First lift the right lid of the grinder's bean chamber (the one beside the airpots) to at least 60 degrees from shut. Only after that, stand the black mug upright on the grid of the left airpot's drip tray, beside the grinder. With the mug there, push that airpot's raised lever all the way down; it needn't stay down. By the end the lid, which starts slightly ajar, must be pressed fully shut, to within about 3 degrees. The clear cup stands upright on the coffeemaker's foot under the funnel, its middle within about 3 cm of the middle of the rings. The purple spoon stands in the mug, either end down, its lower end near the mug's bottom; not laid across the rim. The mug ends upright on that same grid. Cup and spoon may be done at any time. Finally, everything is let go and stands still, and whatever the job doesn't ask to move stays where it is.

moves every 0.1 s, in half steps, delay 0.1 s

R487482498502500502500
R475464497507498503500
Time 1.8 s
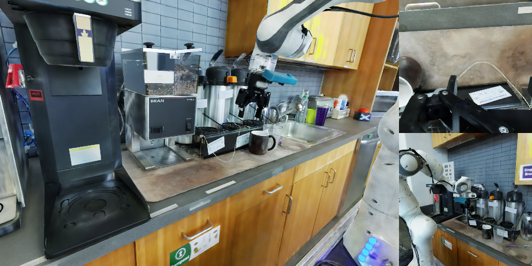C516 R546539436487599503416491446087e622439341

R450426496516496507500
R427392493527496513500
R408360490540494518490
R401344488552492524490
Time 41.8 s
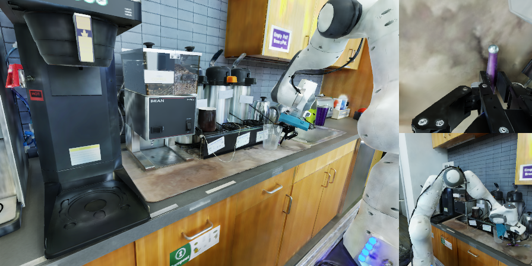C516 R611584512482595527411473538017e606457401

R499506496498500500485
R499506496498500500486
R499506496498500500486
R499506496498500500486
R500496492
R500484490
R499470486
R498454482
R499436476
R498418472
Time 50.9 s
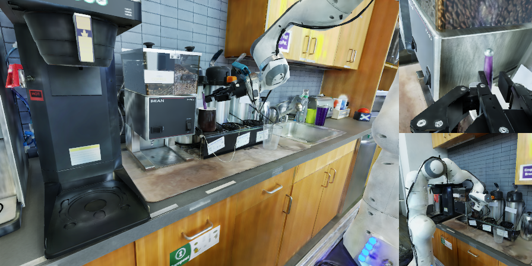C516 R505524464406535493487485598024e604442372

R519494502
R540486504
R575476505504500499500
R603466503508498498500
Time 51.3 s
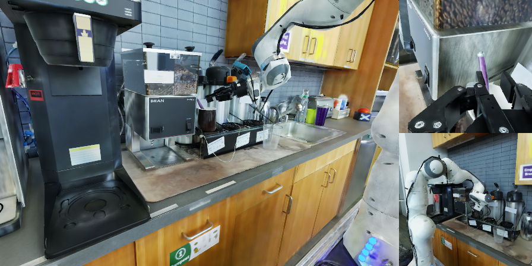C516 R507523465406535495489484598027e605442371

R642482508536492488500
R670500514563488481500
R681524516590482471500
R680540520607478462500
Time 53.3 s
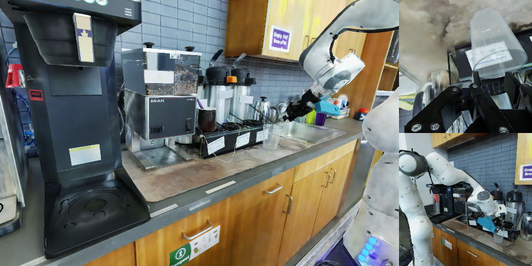C516 R605547485462576553411484457036e620439354

R501502524505494495500
R503502524505494495500
R502504520503496495500
R501506514
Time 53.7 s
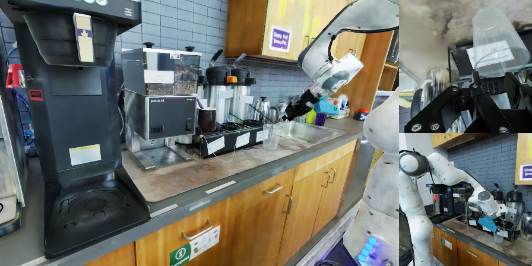C516 R605547487462576553412487455036e619439356

R500504508
R501502504
hold
hold
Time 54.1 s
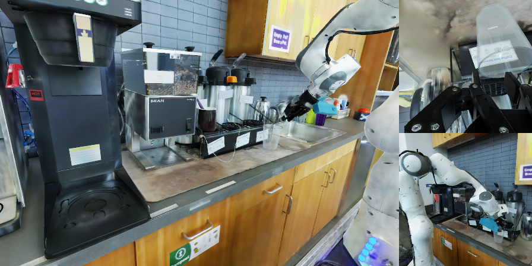C516 R605548489463576553412488454036e619439358

R499498496
R499498496
R499498496
R499498496
R499498496
R499498496
R499498496
R495520507
R494542520500502502500
R488560531
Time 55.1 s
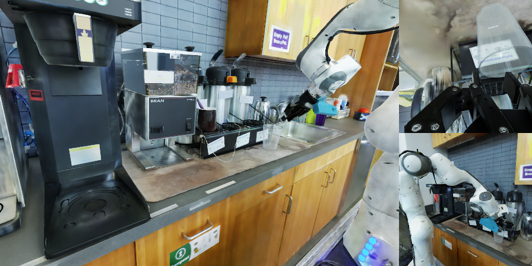C516 R605548489462575554412488455036e618439360

R485574544498504498500
R482572553
R483568555497502495500
R486556550
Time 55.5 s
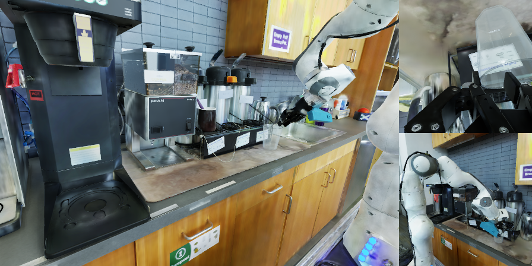C516 R602556492462575554411486456036e614440367

R487548546
R491532535
R495520526
R497512517500498498492
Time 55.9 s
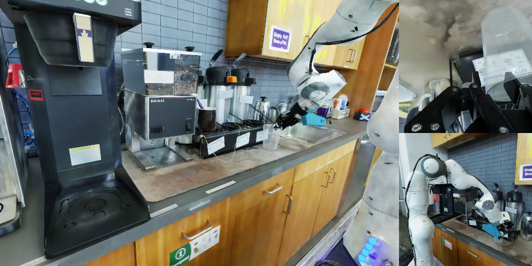C516 R600562497463576554411488457036e610442375

R497508513500498500492
R496506511500498500466
R496506509500500500473
R498506509500500500475
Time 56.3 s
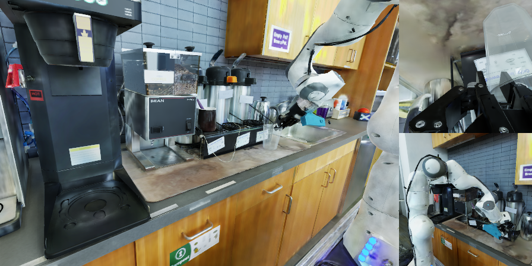C516 R600562498464576554411488456020e609443376

R497506505498500500485
R496506503498498500490
R498506500498500500490
R501492494498500500490
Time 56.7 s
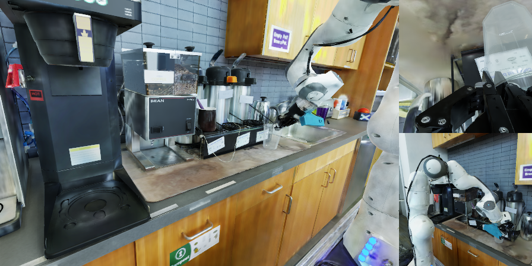C516 R600562499464576554411488456010e609443377

R503478487
R506458480
R509436474
R507438474
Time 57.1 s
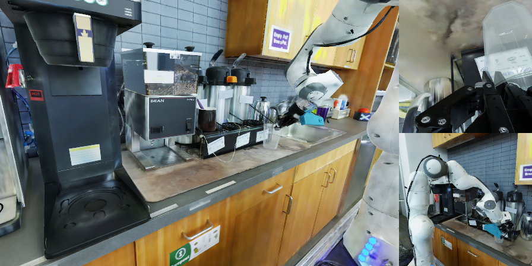C516 R600561499464576553411489456010e609443377

R507448472
R507464472
R507478472
R507484476
